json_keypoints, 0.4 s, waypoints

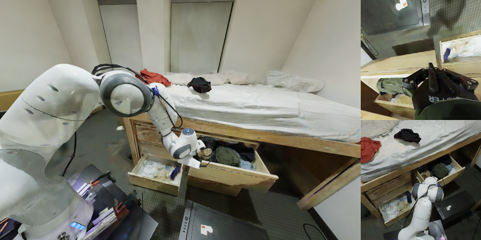R 572 -311 -442, 25 -14 -96, -5 99 -16, 0. Camera 54 -431 201, 78 40 -48, 48 -87 6
{"arm": {"points": [541.4, -294.1, -326.8, 572.3, -321.1, -440.0, 571.4, -301.3, -443.2]}}

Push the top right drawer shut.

{"arm": {"points": [540.2, -287.3, -337.8, 569.8, -312.5, -451.8, 568.5, -292.8, -454.8]}}
